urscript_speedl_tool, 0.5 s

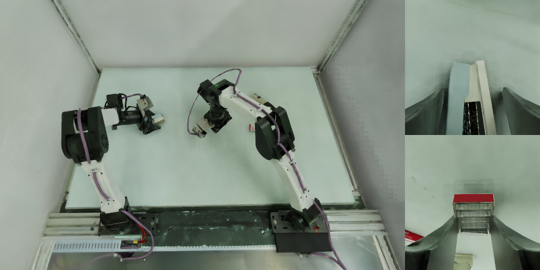R 76 833 523, -2 100 2, -72 -3 70, 37. L -216 847 539, 81 44 39, 43 0 -90, 68. Camera 867, -1 88 48, 100 1 0

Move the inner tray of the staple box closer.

speedl(in_tool([0.000, 0.000, -0.001, 0.00, 0.00, -0.01]), a=5) # right
rq_move(153) # right
speedl(in_tool([0.000, 0.000, 0.000, 0.00, 0.00, 0.00]), a=5) # left
rq_move(51) # left
